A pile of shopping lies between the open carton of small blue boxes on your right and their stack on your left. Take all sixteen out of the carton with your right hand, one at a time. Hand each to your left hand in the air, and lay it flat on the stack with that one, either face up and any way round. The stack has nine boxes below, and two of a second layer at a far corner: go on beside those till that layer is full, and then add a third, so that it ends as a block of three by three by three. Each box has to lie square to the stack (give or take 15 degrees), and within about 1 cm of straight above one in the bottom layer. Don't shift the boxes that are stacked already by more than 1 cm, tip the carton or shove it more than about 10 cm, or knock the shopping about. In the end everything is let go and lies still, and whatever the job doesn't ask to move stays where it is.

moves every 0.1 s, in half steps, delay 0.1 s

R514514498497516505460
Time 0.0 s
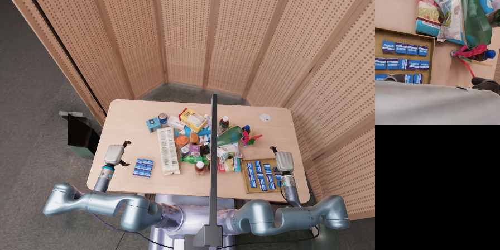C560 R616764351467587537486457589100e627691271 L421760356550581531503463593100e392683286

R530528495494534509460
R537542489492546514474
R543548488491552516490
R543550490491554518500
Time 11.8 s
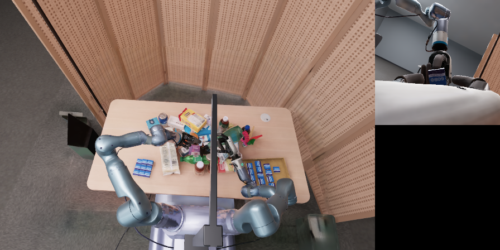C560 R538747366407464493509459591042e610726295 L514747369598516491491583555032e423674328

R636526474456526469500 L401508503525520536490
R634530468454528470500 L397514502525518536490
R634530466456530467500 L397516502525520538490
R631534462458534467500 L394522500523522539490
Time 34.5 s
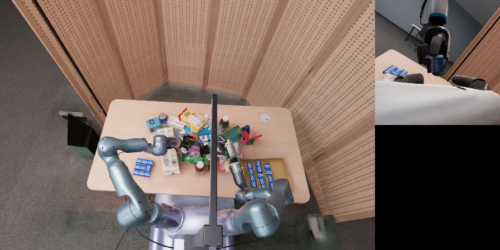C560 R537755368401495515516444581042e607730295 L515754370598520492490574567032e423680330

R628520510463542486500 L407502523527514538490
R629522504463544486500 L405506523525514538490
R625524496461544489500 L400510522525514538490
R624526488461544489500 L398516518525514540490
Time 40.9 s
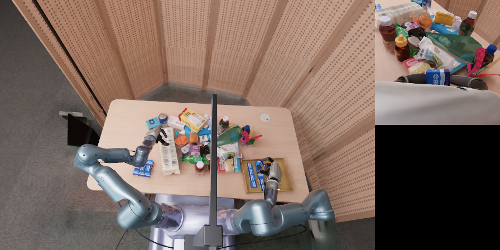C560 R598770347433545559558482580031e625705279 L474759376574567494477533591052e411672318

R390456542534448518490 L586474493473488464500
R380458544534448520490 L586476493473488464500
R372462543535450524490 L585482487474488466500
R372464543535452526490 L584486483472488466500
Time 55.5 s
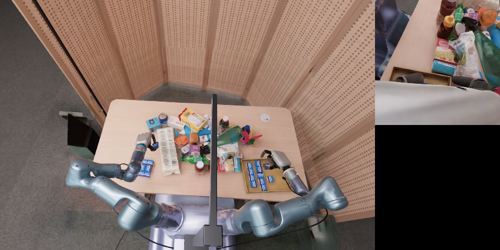C560 R608772349434575504482480596043e624683284 L452771371550587503486505599032e400688307

R578578470492512453500 L449584418521516537490
R572584469492512455500 L451588419521516537490
R557592476492514457500 L462596423516516536490
R551598481494514454500 L469600428516518534490
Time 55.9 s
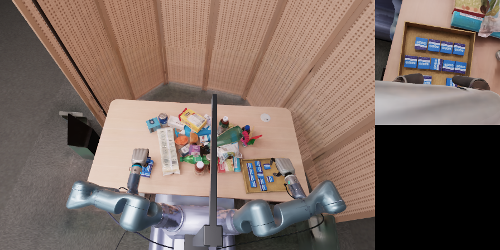C560 R624788343467594503484491598043e625690282 L441788356524596513500487599032e396709294

R530594485493512461500 L483590448513516528490
R518588489496512466500 L492582465508514525490
R508564497498508478500 L501558486507510515490
R502544498498506488500 L503542491504506509490
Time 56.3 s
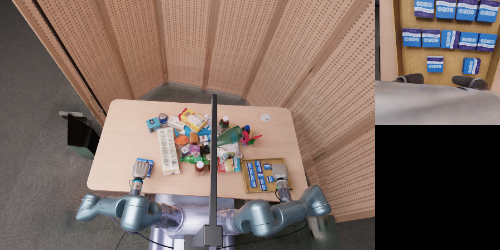C560 R631807340496600500489499599043e624707283 L436806346506598519514480597032e401723286

R504518501501504494500 L504520499
R498506500 L504506499
hold
hold
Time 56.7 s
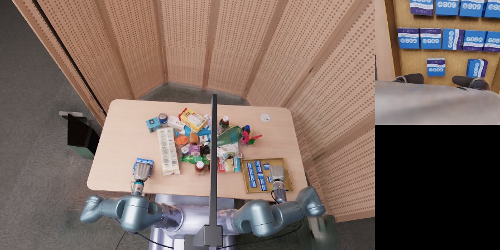C560 R631811340500600500491500600043e622712283 L437810346503598520517479596032e403727285

hold
R502516500 L502512500
R502534500 L502524500
R498550498 L502536500
R497554496 L502540500
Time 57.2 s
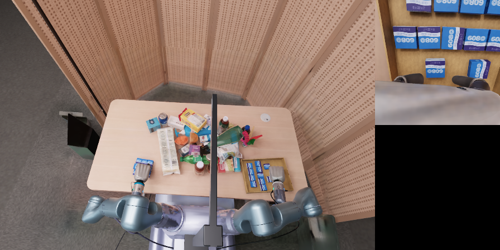C560 R632815341500600501492499600043e621716283 L436813346503598521517479596032e405729285

R497542494 L504532499
R497526496 L504522499
R498514500 L502512502
R498510498 L503506504
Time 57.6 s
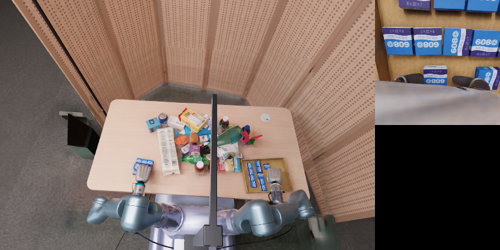C560 R631822340500600501492499600043e618723282 L437818346503598521517479596032e408733285

R500506498 L503502504
L503500504
hold
hold
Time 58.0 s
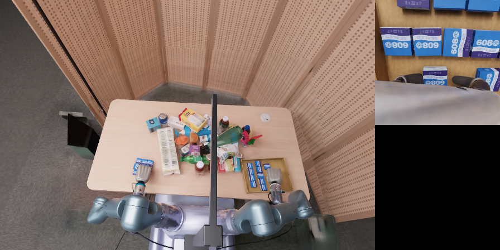C560 R631823341500600501492499600043e617724282 L437819346503598521517479596032e408733285

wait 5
R500500500500500500465 L500500500500500498532
R500500500500500500465 L500498500500500498532
R500500500500500500486 L500478502498500498517
R500500500500500500486 L501458504495498497505
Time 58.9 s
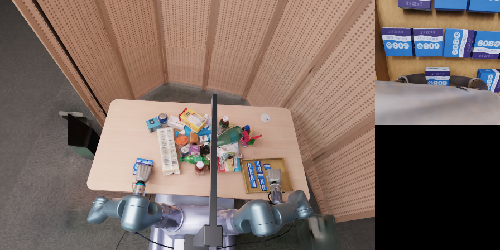C560 R631823340500600500491500600032e617724282 L437818347504598520517480596050e407732286

R498476500500498500486 L505426517486490488500
R498454500 L509404527476482480500
R494412509507496519490 L521388547473478474500
R482384513513492538490 L528388556471478473500
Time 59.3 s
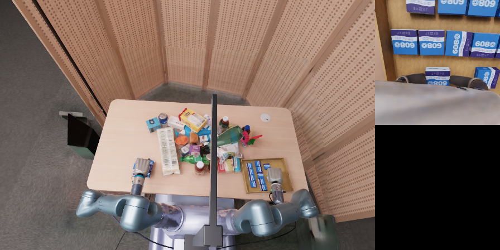C560 R630817340495600500490499600032e620717282 L439803351512599508506491599051e400718292

R471372521517486538490 L544392567472478468500
R449376523515486540490 L547400571474478468500
R426386529516486544490 L560408573476478468500
R419394535518486544490 L566412574476478468500
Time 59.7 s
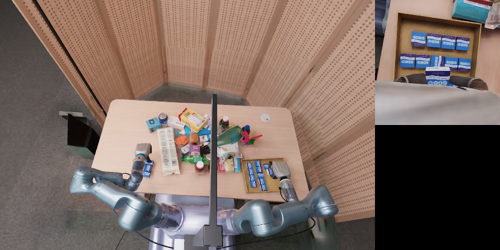C560 R621792343463592510487485598032e625698281 L448782364535593491489513598051e400695307

R403408538516486544490 L577416568477478463500
R398416541518486544490 L581420565477476463500
R387428540518486546490 L590430549477476461500
R383436539516486546490 L599434541479476461500
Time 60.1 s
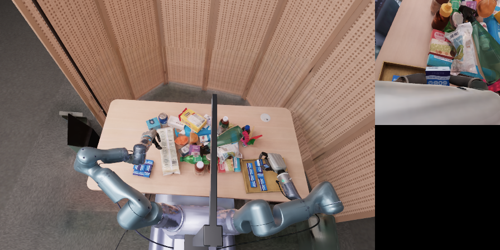C560 R601774351433573515486468594032e625692283 L463767376559579483479535591051e409676318

R375444538517486548490 L603448520479478461500
R373450541519488547490 L607454507480478459500
R369458538517488548490 L606466489478478457500
R369460538517488548490 L604474480478478457500
